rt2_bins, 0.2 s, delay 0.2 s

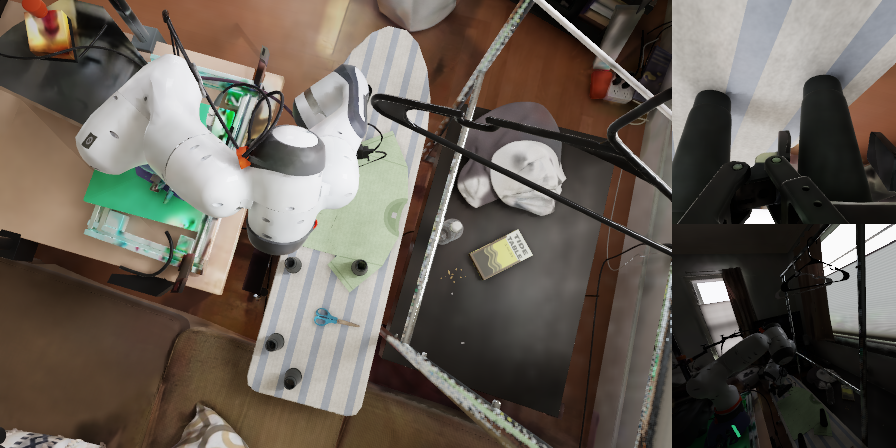R 263 310 184, -23 59 -77, -93 -36 1, 54. Camera 435 -202 1425, -5 15 -99, 95 30 0

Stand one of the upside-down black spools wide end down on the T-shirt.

0 128 128 128 128 128 127 255
